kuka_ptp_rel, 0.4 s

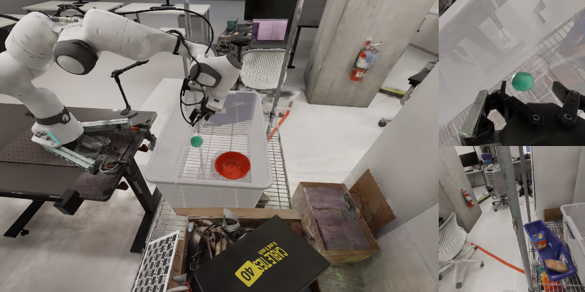R joints -3 59 19 -58 -9 90 48, 643 114 144, -45 6 -89, 53 82 -22, 88. Camera 844 -593 720, -10 70 -71, 99 14 0

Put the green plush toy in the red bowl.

PTP_REL {A1 0.37, A2 1.64, A3 -0.10, A4 2.15, A5 -0.32, A6 -1.05, A7 -0.66}
GRIP(88.0)
